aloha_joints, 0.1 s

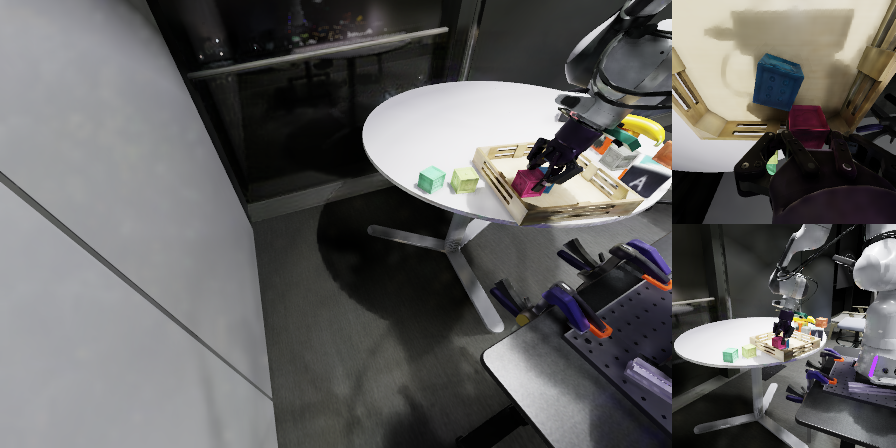R joints -38 21 16 -139 38 153 -127, 449 -132 65, 12 34 -93, -93 38 2, 51. Camera 139 544 543, 65 -24 -72, -43 -90 -8
[-0.666, 0.374, 0.271, -2.419, 0.666, 2.677, -2.211, 0.57]

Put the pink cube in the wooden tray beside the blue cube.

[-0.678, 0.445, 0.289, -2.386, 0.696, 2.708, -2.253, 0.12]
